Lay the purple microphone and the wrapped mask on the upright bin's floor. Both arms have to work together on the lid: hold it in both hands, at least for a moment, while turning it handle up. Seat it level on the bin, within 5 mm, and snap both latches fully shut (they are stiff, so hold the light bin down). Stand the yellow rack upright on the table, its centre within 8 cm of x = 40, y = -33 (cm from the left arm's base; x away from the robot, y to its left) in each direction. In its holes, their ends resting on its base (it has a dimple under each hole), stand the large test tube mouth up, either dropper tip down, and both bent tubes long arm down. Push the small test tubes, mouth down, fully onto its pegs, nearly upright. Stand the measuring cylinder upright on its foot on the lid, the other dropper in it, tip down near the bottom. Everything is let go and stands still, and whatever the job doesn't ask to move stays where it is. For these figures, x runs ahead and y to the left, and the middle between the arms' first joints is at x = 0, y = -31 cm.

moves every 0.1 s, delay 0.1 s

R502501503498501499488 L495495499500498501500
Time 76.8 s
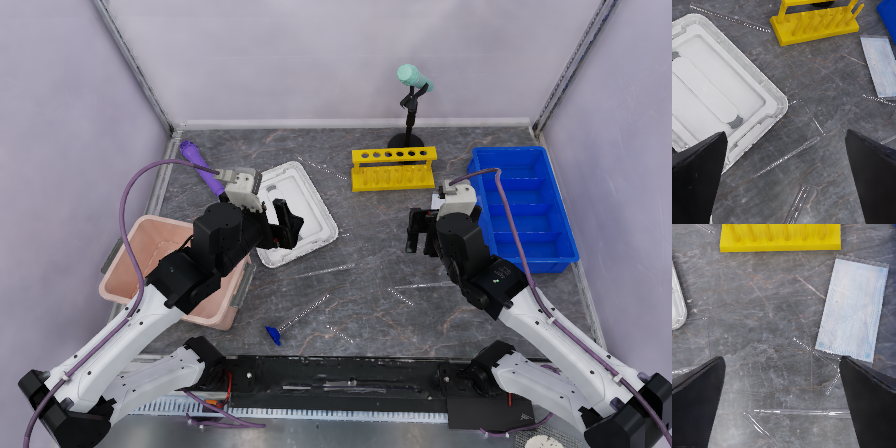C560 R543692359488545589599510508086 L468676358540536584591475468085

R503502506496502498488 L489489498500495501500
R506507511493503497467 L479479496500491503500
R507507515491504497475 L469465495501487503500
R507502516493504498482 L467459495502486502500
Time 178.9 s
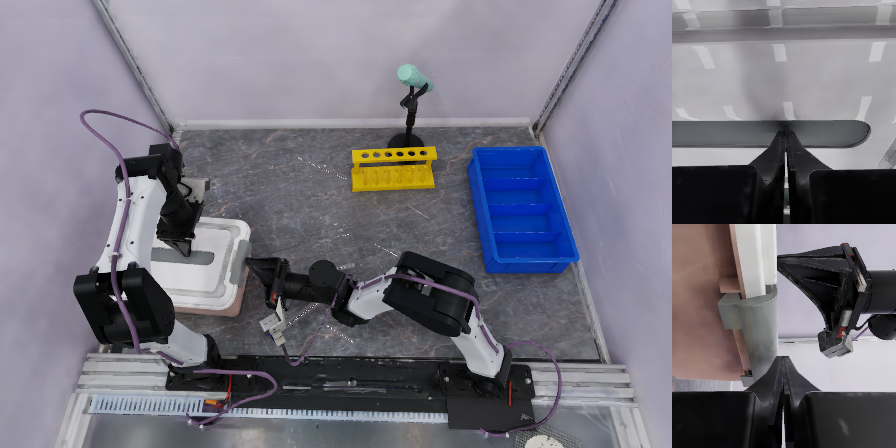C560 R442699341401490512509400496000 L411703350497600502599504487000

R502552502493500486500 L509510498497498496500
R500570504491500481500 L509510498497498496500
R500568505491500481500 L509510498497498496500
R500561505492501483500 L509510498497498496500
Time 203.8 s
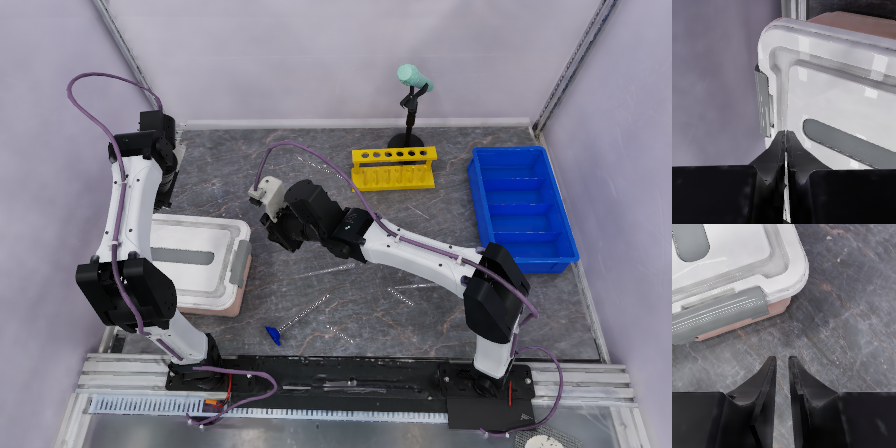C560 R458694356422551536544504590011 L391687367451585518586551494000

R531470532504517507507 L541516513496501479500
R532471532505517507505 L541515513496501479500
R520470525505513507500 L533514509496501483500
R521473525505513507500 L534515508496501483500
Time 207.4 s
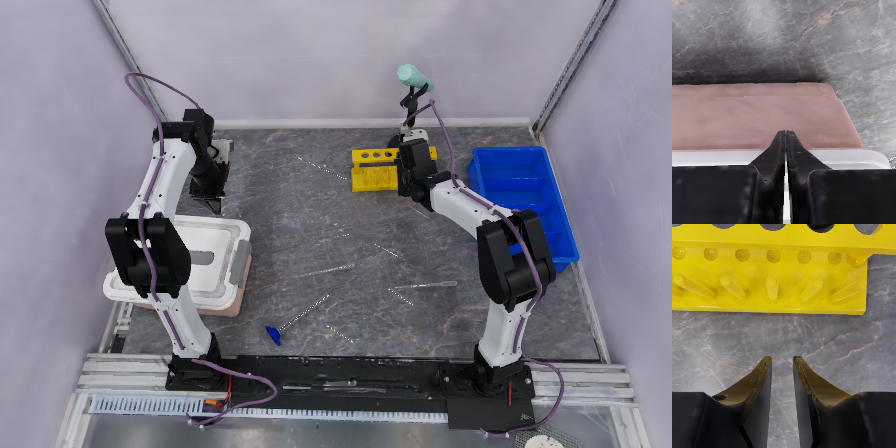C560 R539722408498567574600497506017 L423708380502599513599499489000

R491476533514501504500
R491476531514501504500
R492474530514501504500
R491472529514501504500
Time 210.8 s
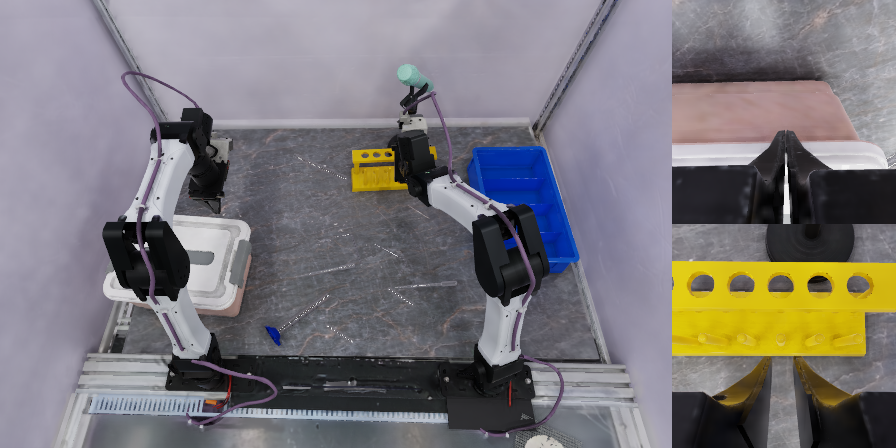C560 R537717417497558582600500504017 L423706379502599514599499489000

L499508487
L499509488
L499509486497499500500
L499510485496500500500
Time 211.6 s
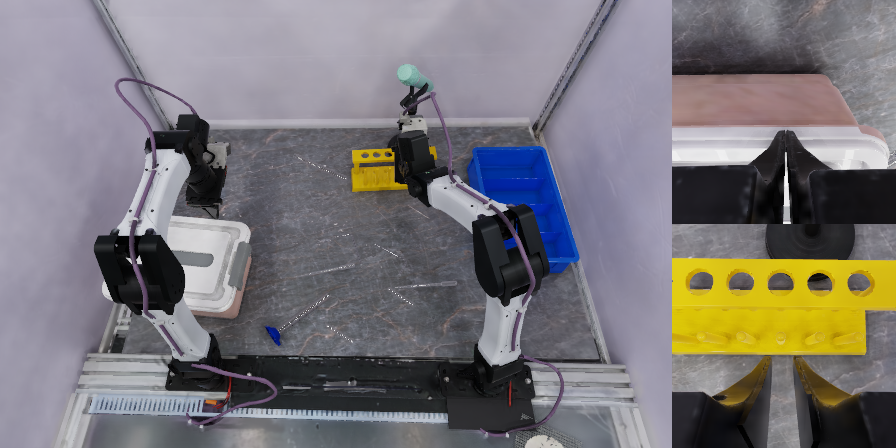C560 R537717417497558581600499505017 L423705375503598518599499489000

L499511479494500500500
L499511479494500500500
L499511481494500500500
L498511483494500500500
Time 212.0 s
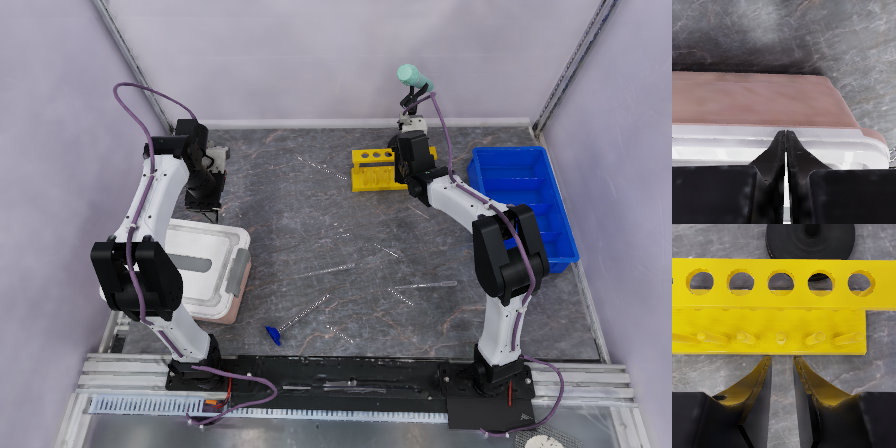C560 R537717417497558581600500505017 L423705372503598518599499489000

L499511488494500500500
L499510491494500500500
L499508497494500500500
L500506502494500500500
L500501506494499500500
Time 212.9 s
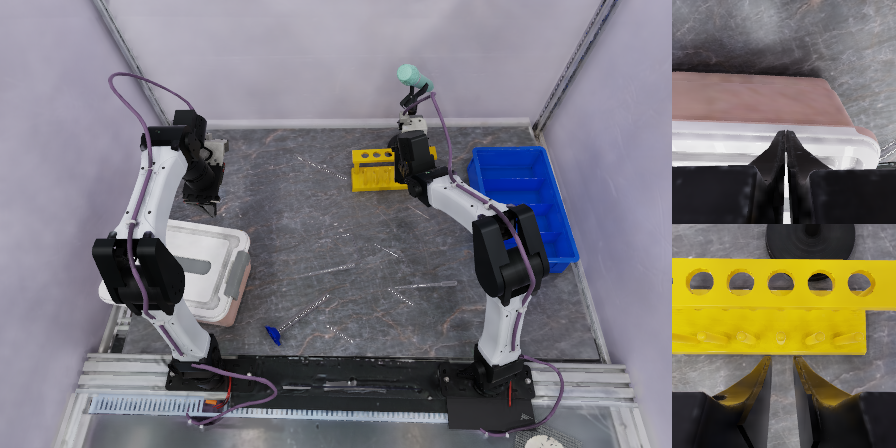C560 R537717417497558581600500505017 L423700374503598518599499489000

L500474498498500500500
L500474497500500500500
L500474498500500500500
L500483497499500500500
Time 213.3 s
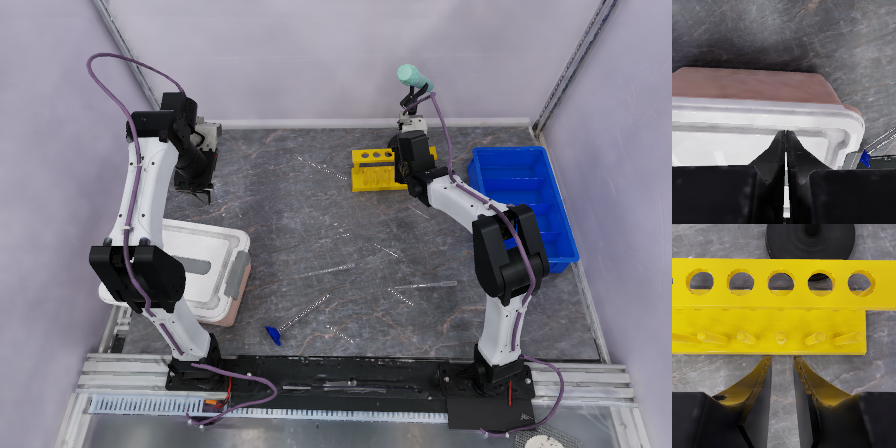C560 R537717417497558581600500505017 L423688375503597524599500489000

L500491498498500500500
L500503498495500500500
L500509500495500500500
L500510502495500500500
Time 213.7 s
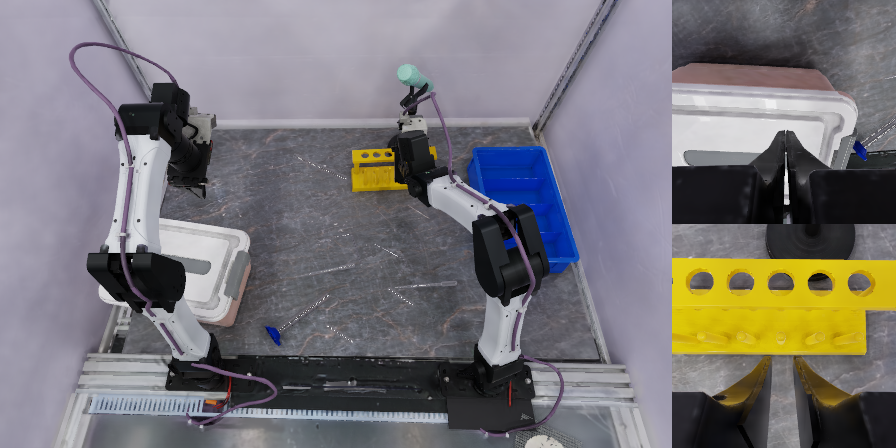C560 R537717417497558581600500505017 L423681374503596527599500489000

L500511504496500500500
L500511504496500500500
L500511505496500500500
L500511504497499500500
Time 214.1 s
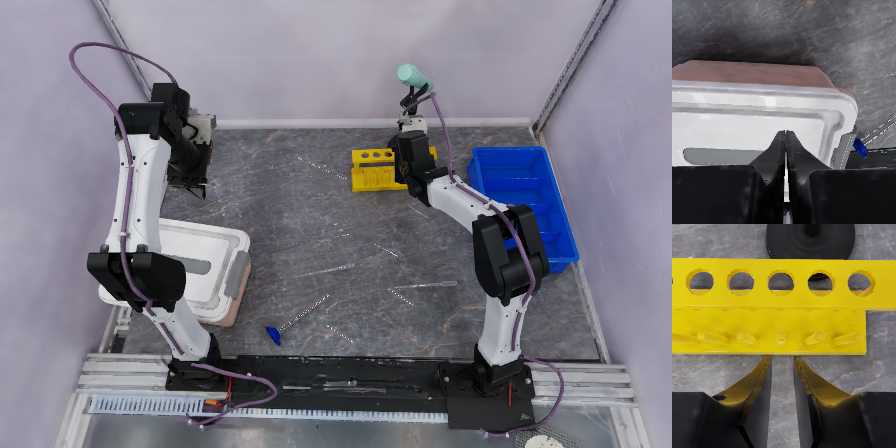C560 R537717417497558581600500505017 L423682374503597526599500489000

L500507503
L500502501
hold
hold
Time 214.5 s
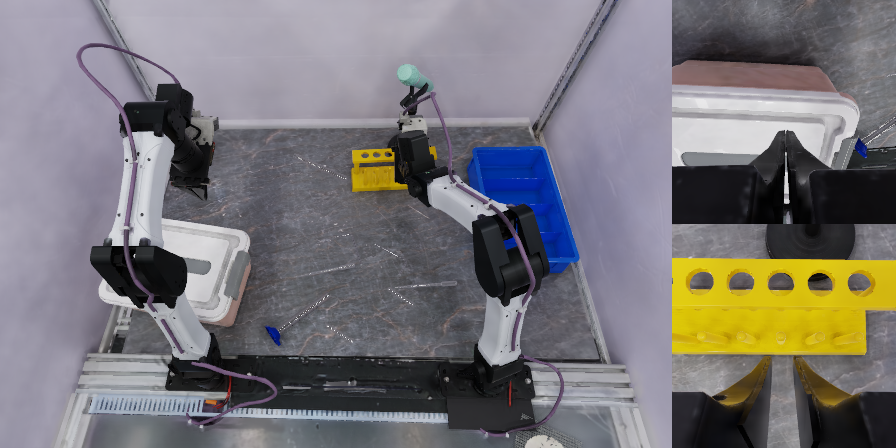C560 R537717417497558581600500505017 L423684375503597523599500489000

R500501502
R500503503
R500508505
R499513508
R499518511500501501500
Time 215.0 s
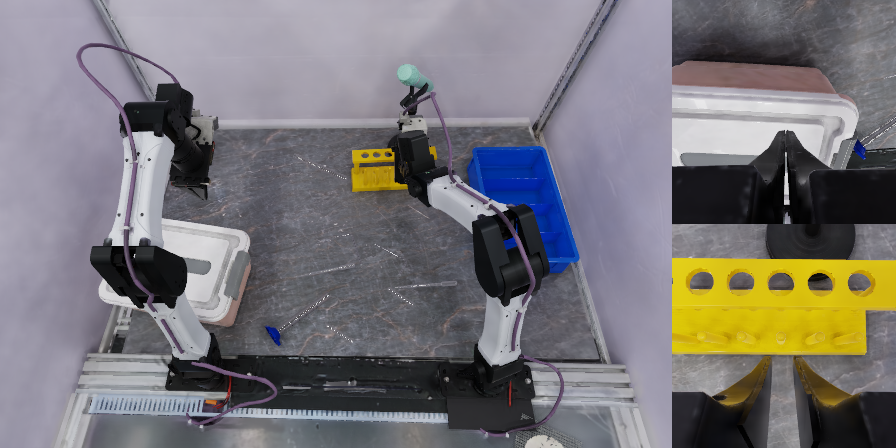C560 R537717417496558581600500505017 L423684375503597523599500490000

R499522513
R499517512
R499511513
R499506514503501501500
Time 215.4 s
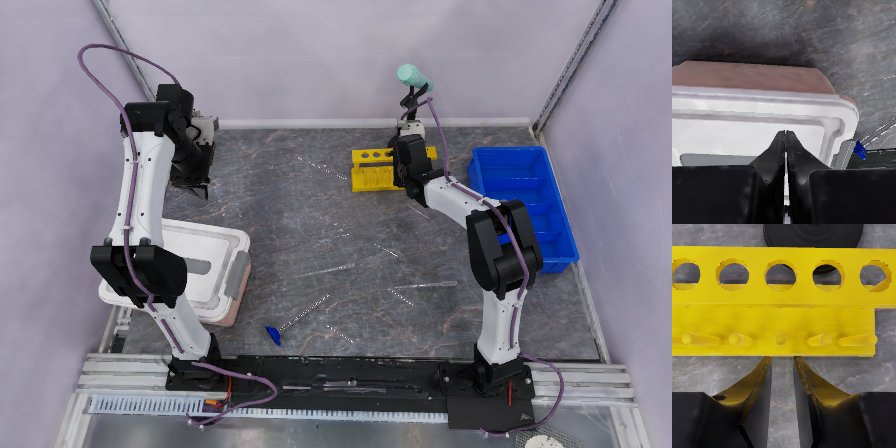C560 R537724418497560580600499504017 L423684375503597523600500490000

R498505515503501501500
R499506515503501501500
R499504516503501501500
R499500516504501502500
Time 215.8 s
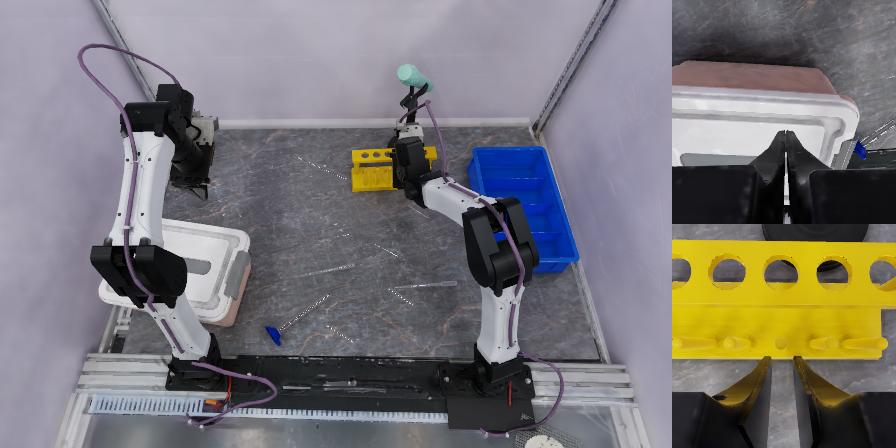C560 R537727419497561579600499504017 L423684375502597523600500490000

R498497516505501502500
R498497515505500502500
R497496514504500502500
R498497512504500501500
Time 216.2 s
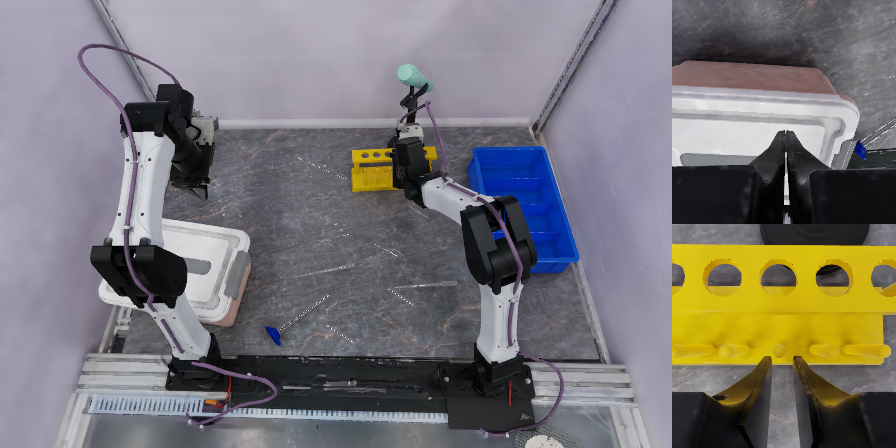C560 R537728420497560580600499504017 L423684375502597523600500490000

R498497511503500501500
R498496511503500501500
R498496511503500501500
R498496511503500501500
R499497509503500501500
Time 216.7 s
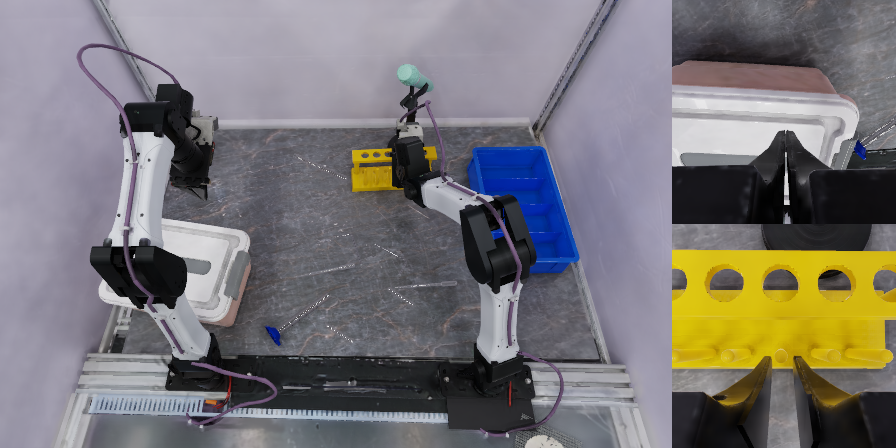C560 R537728421497560580600500504017 L423684375502597523600500490000

R500498506
R500498503
R500498502
hold
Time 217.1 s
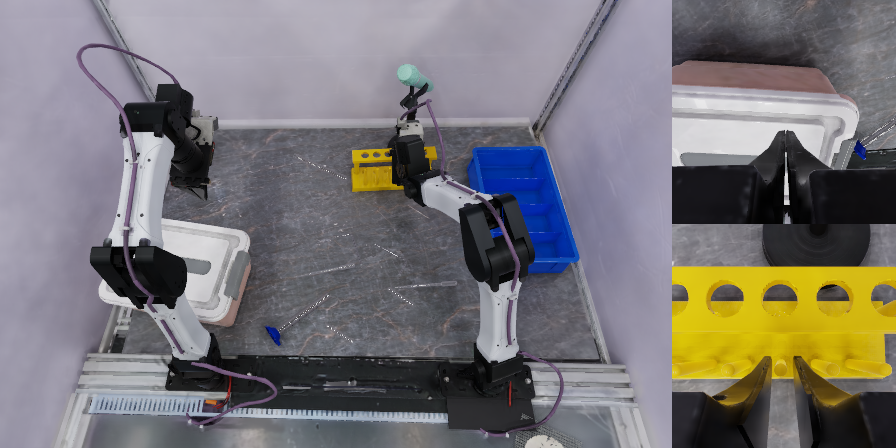C560 R537727423497558581600500504017 L423684375502597524600500490000

hold
hold
hold
R500501499500501500483
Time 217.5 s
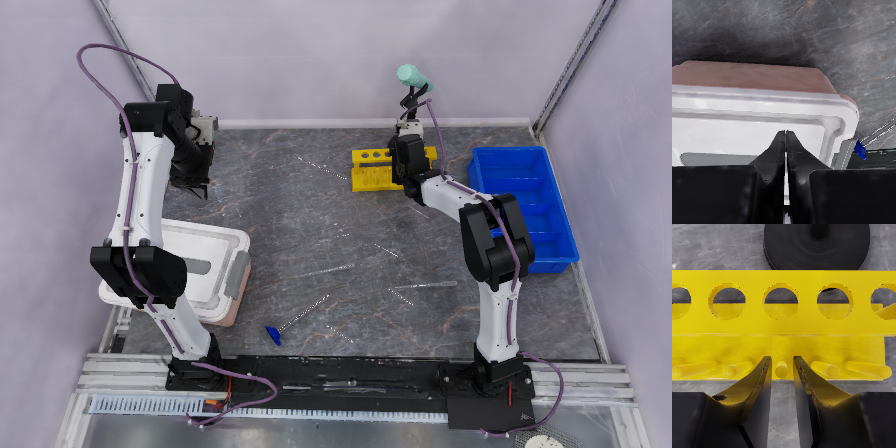C560 R536727424497558582600500504017 L423684375502597524600500490000

R500501499500501500483
R500501499499501500489
R500501499499500500493
R500501499500500500493
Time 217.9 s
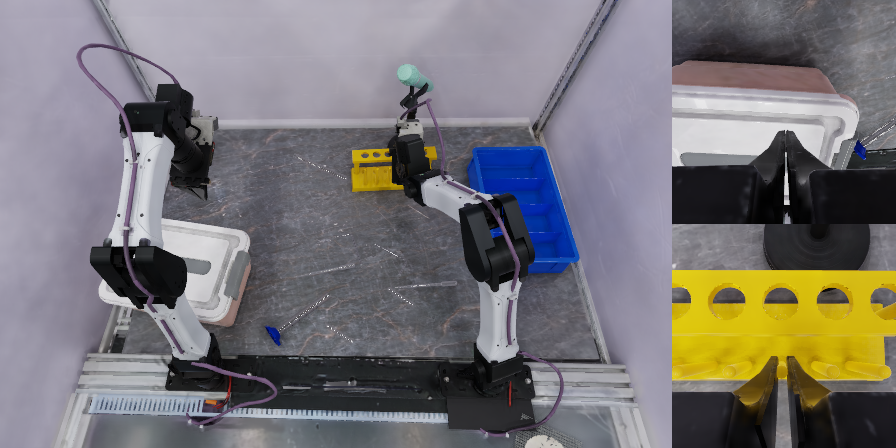C560 R536727424497558582600500504008 L423684375502597524600500490000

R500501499500500500493
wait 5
R501498498
R501495498
R501487496
R501479493
R501471489
R501463484
R499457478
R496452474
R487455471503502501493
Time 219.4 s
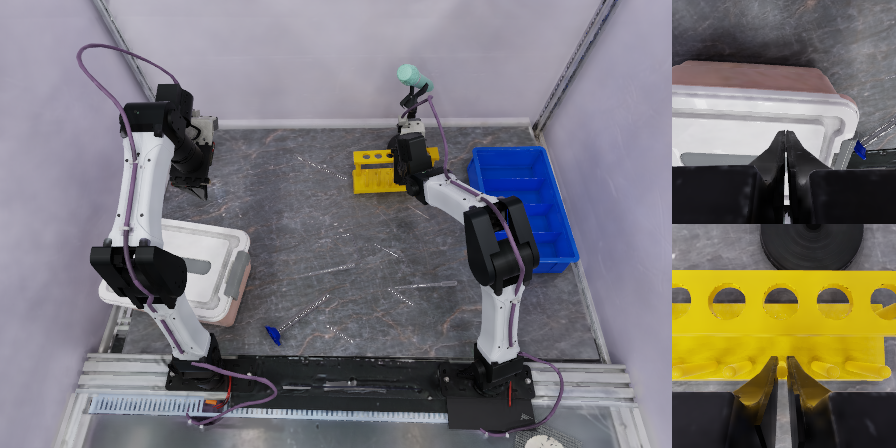C560 R537723420497560580600499504008 L423684375502597524600500490000

R479463467502503501493
R471477465500504501493
R467488465499506501493
R478492473499506500493
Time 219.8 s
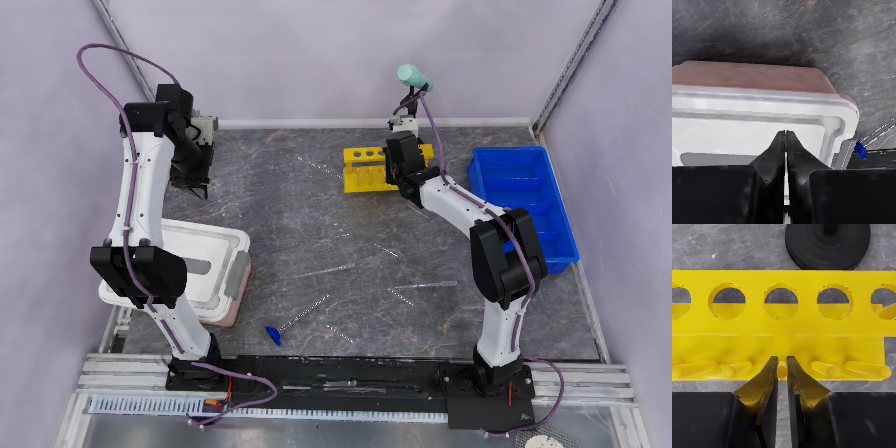C560 R529714413496558581600500505008 L423684375502597524600500490000

R479492474500507500493
R479490475501509501493
R485489480502509501493
R476488478502508501493
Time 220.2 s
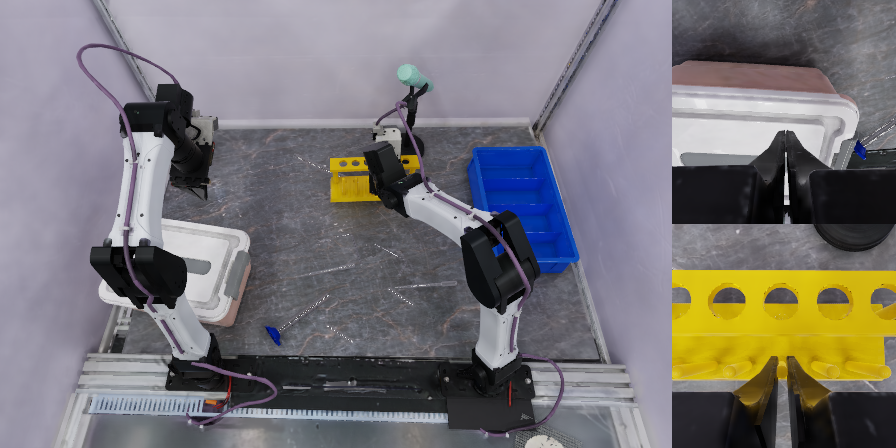C560 R520716406499560580600499502008 L423684375502597524600500490000

R473488478502508501493
R481487484503508501493
R476488484503508501493
R478494484502508500493
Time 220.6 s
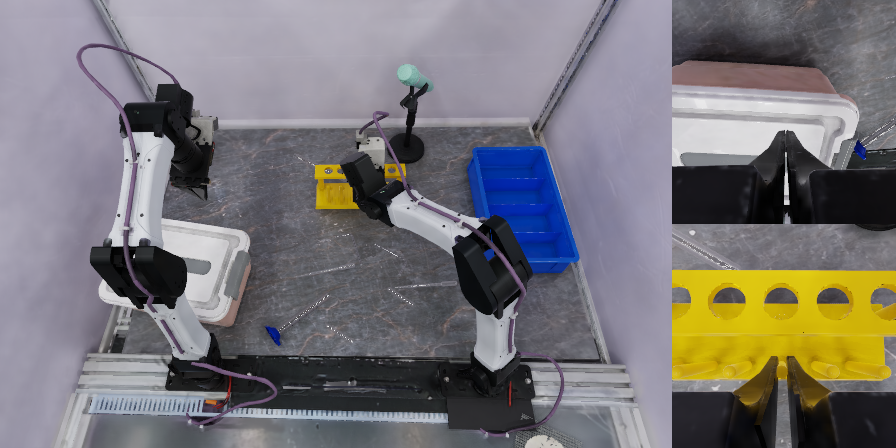C560 R511714400500559581600500500008 L423684375502597524600500490000

R482496486501509499493
R484501486501507499493
R489504489501507499493
R494504492501507499493
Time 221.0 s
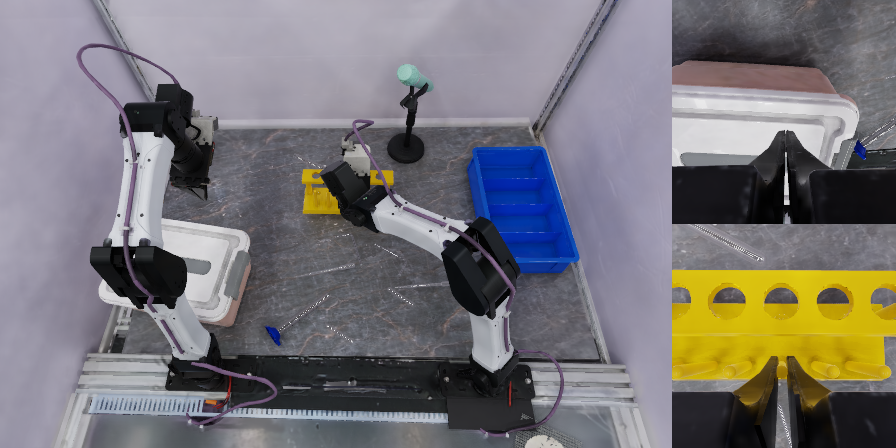C560 R503715396503559581600500497008 L423684375502597524600500490000

R498506496501506499493
R500505498502505499493
R501503499502504500493
R502503499503504499493
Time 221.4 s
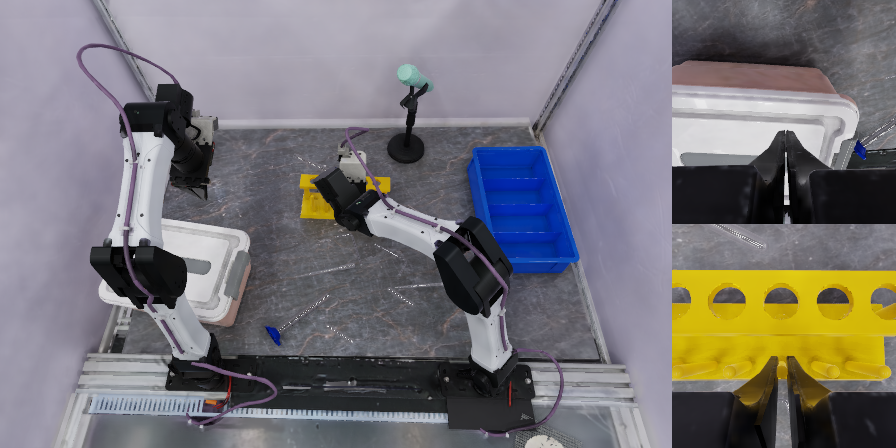C560 R502719395505560580600500494008 L423684375502597524600500490000

R501505499503503500493
R502508499502503499493
R502511498502503499493
R502508498501503499493
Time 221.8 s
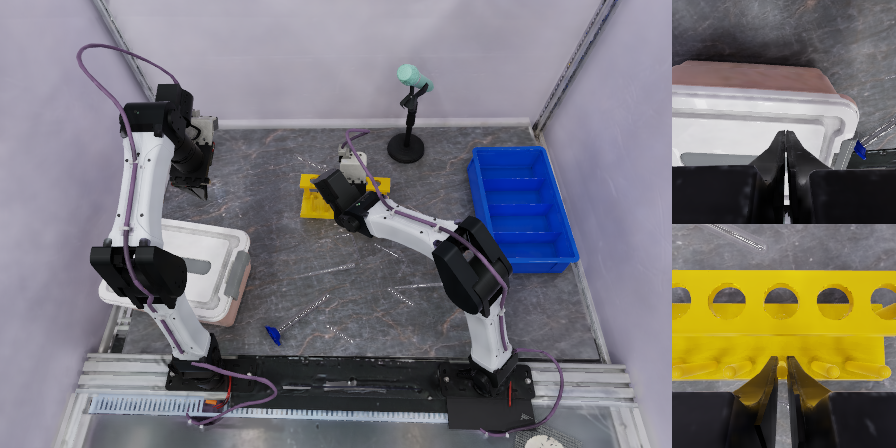C560 R502720395505559580600501493008 L423684375502597524600500490000

R502505498502503499493
R502502498502503499493
R502500498502503499493
R503501497502503499493
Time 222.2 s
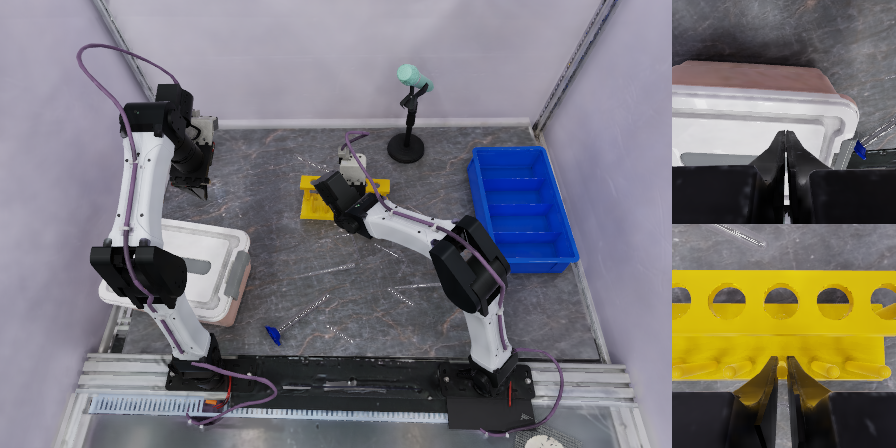C560 R502721395505559580600501493008 L423684375502597524600500490000

R503501497502503498493
R503501497
R502500498
hold
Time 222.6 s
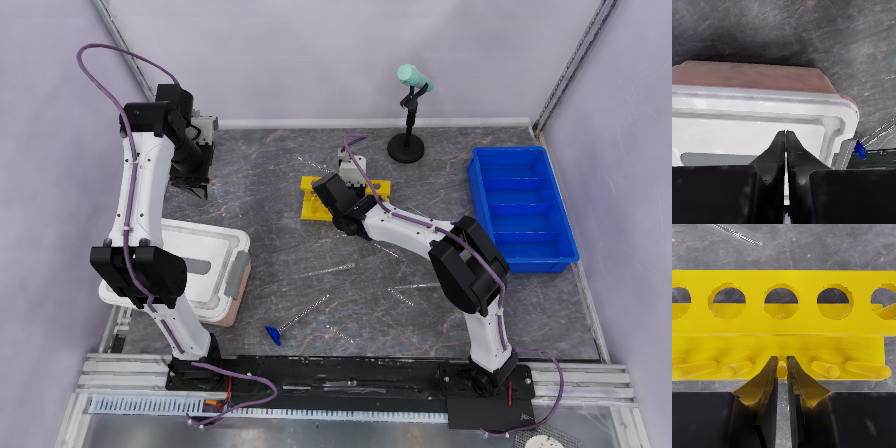C560 R502722394507558581600500491008 L423684375502597524600500490000

hold
hold
hold
hold
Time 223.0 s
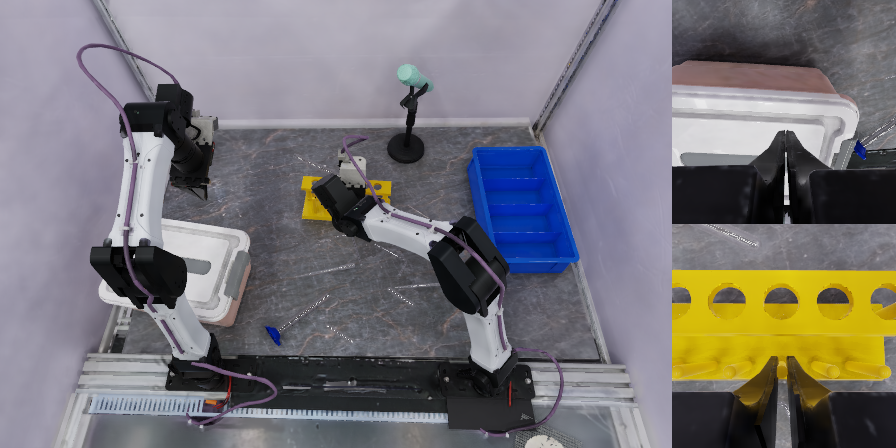C560 R502722394508558581600499490008 L423684375502597524600500490000

hold
R500501500
R499502500
R499506500
R499509501
R499509501
R499511501
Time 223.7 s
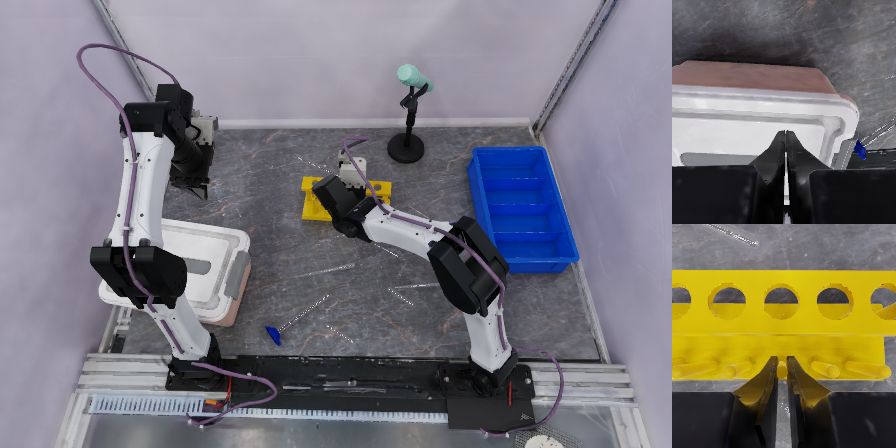C560 R502723394508557581600499490008 L423684375502597524600500490000

R499511501
R499510500
R500509500
R499509500
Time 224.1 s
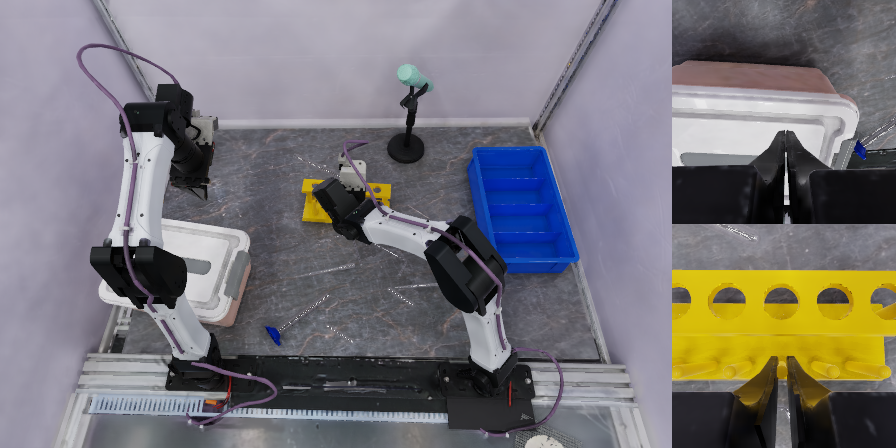C560 R503725394508557581600499490008 L423684375502597524600500490000

R499507501
R499506501
R499505501
R500504500
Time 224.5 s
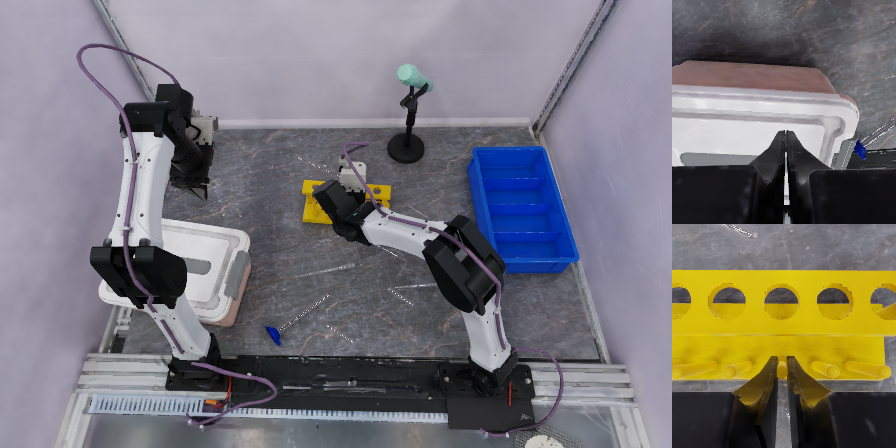C560 R502726394508557582600500490008 L423684375502597524600500490000

R499504500
R500504500
R500503500
R500502500
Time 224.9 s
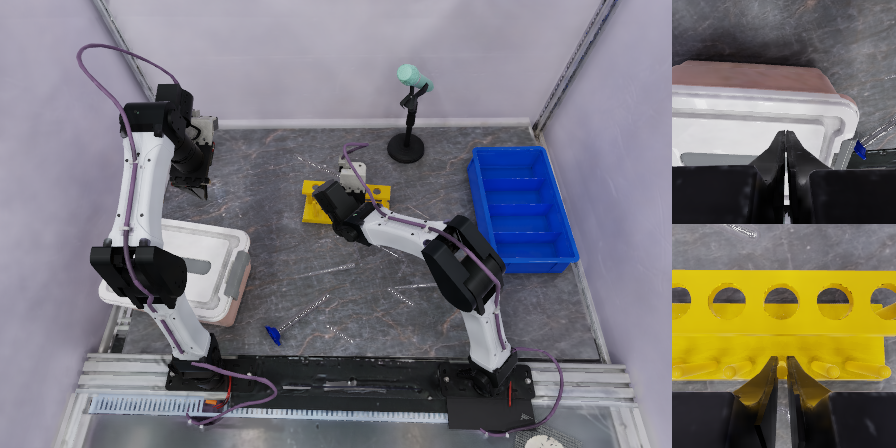C560 R502727394508557582600500490008 L423684375502597524600500490000

R500502500
R500502500
R500502500
hold
R501502499
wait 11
R500501500499499500507
hold
hold
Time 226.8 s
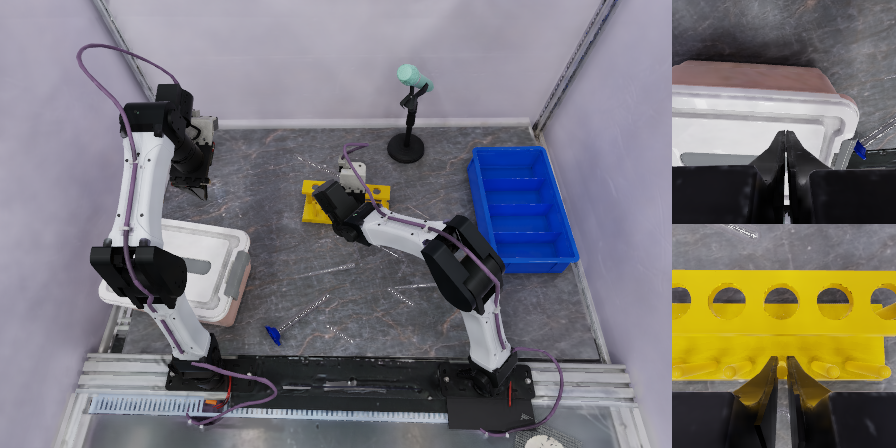C560 R502727395508557582600500490008 L423684375502597523600500490000

hold
R499501499
R499502499499499500514
R499501499499499500505
hold
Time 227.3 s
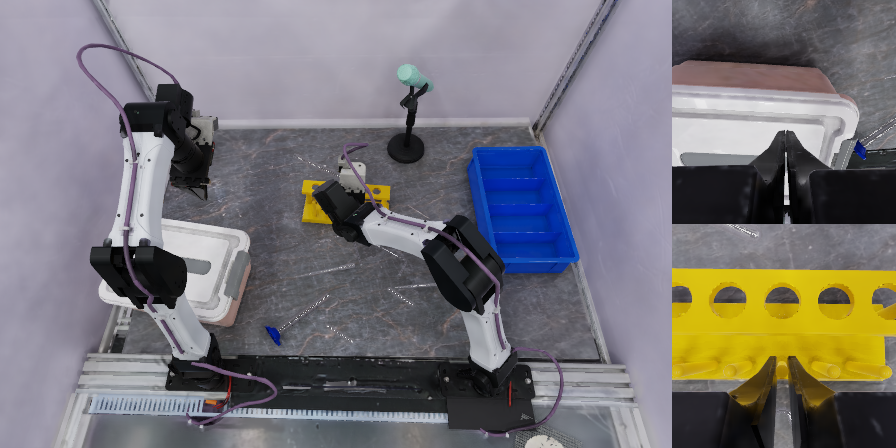C560 R502727394507558581600500491014 L423684375502597523600500490000

R501499500500501500494
R501497500
R501497500
R502497501
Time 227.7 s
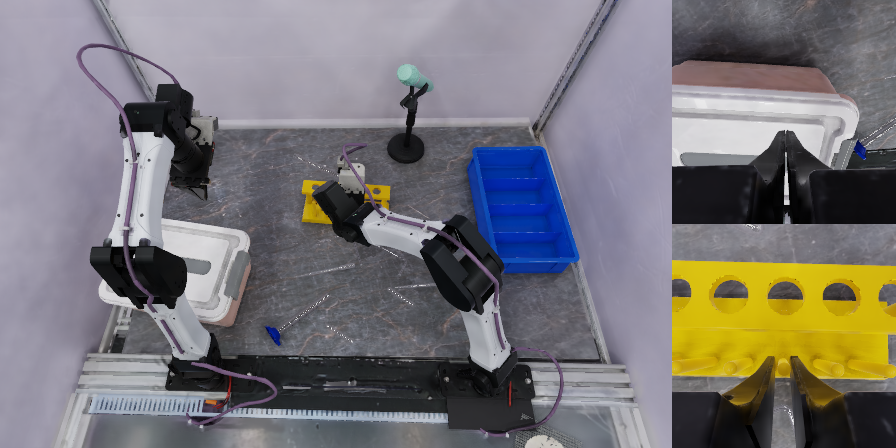C560 R502728394507559581600499492012 L423684375502597523600500490000

R501496502501501501508
R501496502501501501508
R500496501501501501506
R500496501
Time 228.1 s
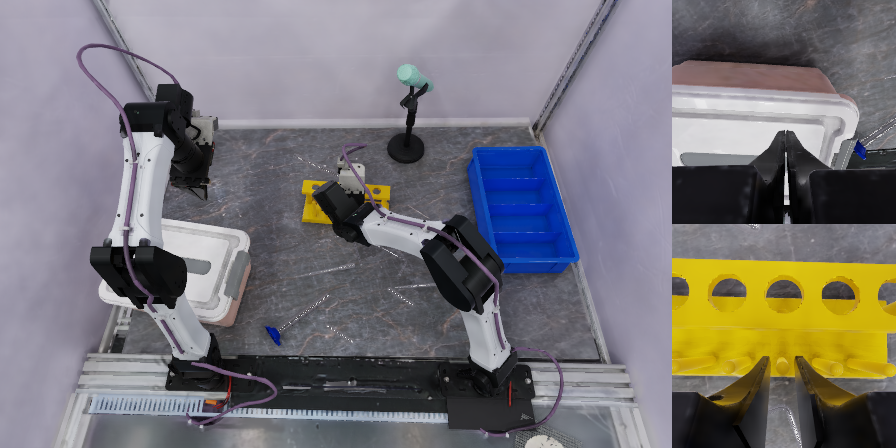C560 R502728394507559580600499492020 L423684375502597523600500490000

R500496501
R500496501
R500496501
R500496501
R500492500
R500487499
R500477496
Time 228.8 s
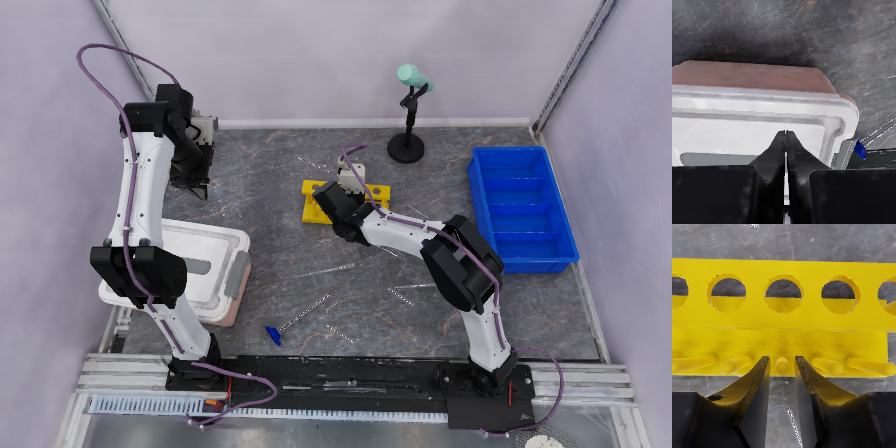C560 R502729394507559580600499492020 L423684375502597523600500490000

R499466496
R498452497503500502500
R496440498504500503500
R495438501502496503505
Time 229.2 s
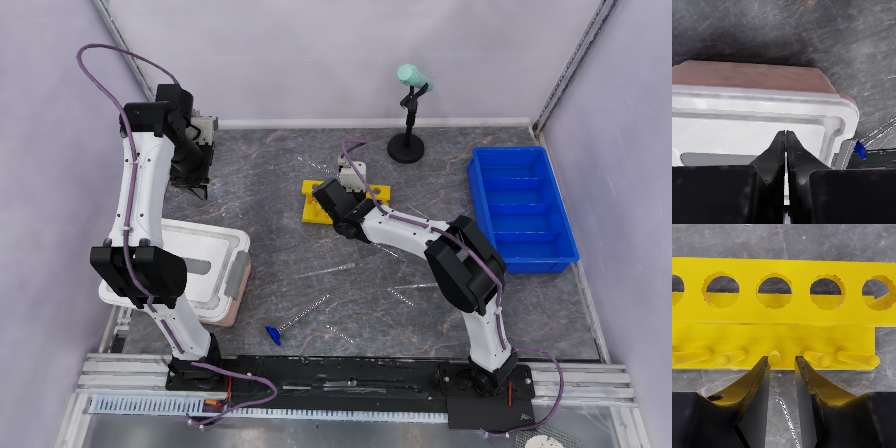C560 R503724393509561579600497491020 L423684375502597523600500490000

R494441503500492502505
R492450509496485501508
R490457515493479501505
R488464523493474501509
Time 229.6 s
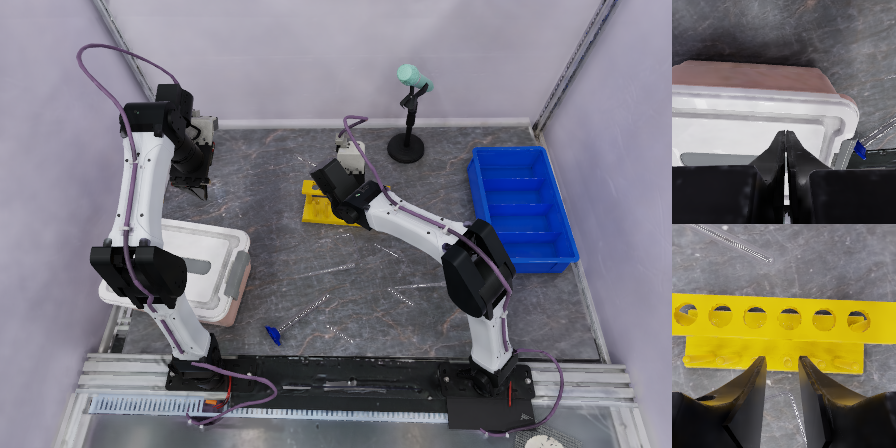C560 R500708395503560580600501496027 L423684375502597523600500490000

R486471529493471501506
R480489530493469499509
R476504530493467498505
R475515528494467498507
